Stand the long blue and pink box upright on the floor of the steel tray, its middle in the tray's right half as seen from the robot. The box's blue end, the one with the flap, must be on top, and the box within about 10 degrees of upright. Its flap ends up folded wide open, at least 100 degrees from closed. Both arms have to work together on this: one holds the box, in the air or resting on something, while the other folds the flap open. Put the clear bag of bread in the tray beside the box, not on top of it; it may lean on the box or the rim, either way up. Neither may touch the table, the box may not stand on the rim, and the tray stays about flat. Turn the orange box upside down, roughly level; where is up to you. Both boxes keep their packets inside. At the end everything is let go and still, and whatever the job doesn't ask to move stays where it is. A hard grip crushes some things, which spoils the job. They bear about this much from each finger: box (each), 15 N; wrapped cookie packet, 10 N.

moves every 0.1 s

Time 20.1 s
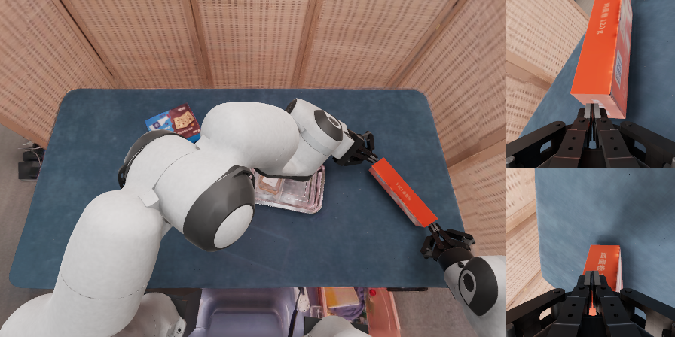C570 R633693274519564574421555473001e578548214 L600694328585548479449568448001e478594277

R482504490505499493499 L484502486505501493499
R476504487502499496499 L477504482502501497499
R479503489 L478504483
R483507491499500503499 L484507486498501503499
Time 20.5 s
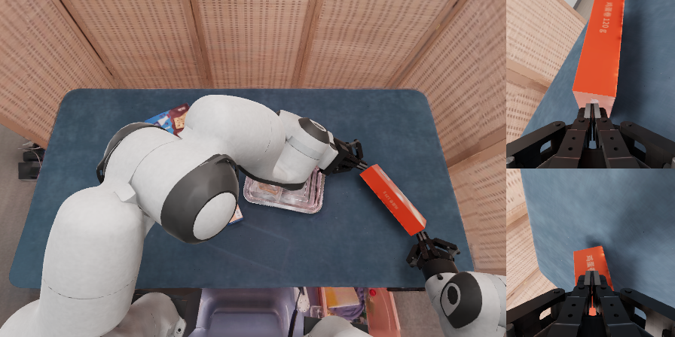C570 R625696269521562576423559474001e578548212 L591696322587546479451571449001e473590279

R485509492497499506499 L486508487496500505499
R492505497497499504499 L493505492498500504499
R493506500497499505499 L494506494498501505499
R493508499497499506499 L494508494497501506499
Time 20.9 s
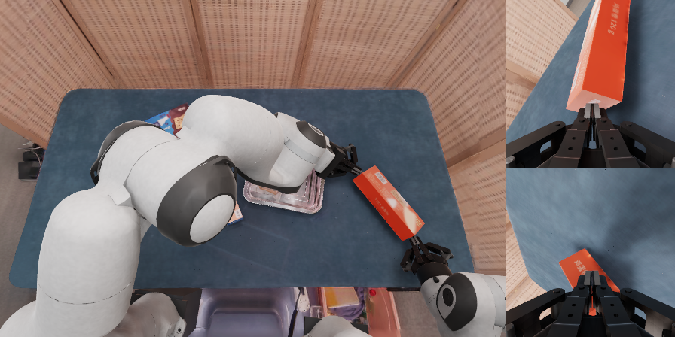C570 R621699266517567572419551471001e577548213 L587699320583550477446565446001e473588278

R492509499497498505499 L493510493496501506499
R497505501 L497505495498501503499
R497504501499499503499 L498504496499501502499
R497505501499500504499 L498505496498501503499
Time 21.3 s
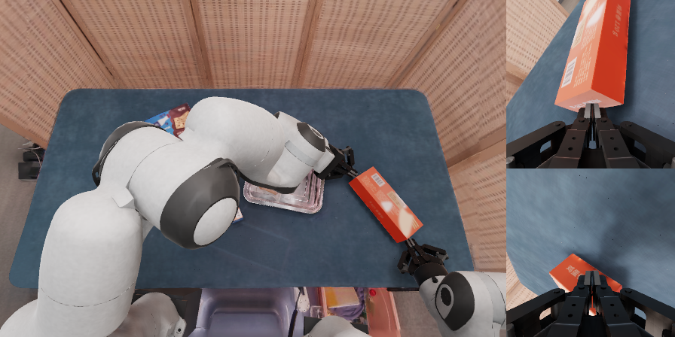C570 R619702265513570571417547470001e579548215 L585702318581554476443561445001e474588277

R496507501498499504499 L498507496497501504499
R497507502498499503499 L498506497498501504499
R497506502498499503499 L499506497498501503499
R498505502499499503499 L500505497
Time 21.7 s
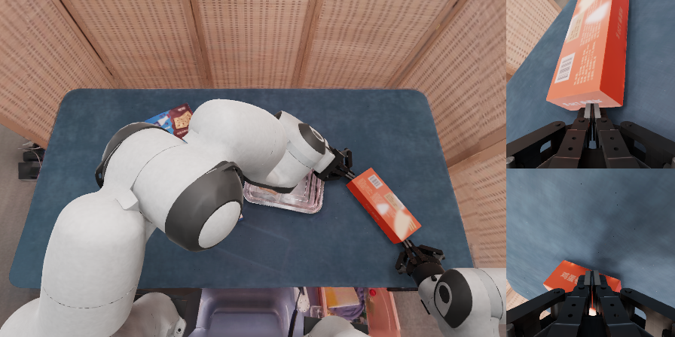C570 R618704264510572568415542468001e580549217 L584704318578557474440556443001e475589276

R498502502 L501502498
R499500503 L501500498
R499499503 L502499498
R499499503 L502499498
R499499503 L502499498
R499499502 L501500498
R499499502 L501500498
R499499502 L501500498
R504499496 L497499505
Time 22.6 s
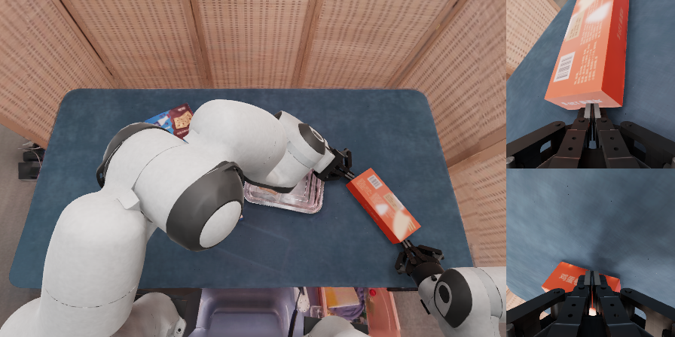C570 R618705264509573568415541468001e580549217 L584705318578557474440556443001e475588276

R508498489 L492498512
R511481486 L491480515
R509465487 L492463513
R505449492499498499499 L490448507500500502499
